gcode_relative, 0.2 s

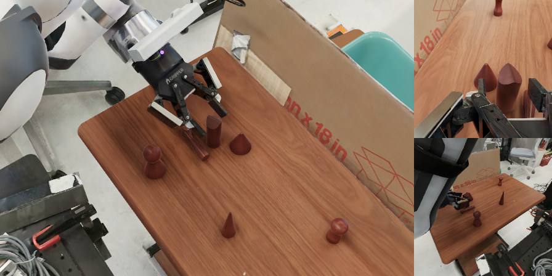R 604 151 55, 23 -84 -49, -97 -26 -1, 54. Camera 326 -242 769, 30 44 -85, 83 -56 0

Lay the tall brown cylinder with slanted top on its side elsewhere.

G91 G1 X0.2 Y-1.4 Z-0.6 A0.0 B0.0 C0.0 S53.7
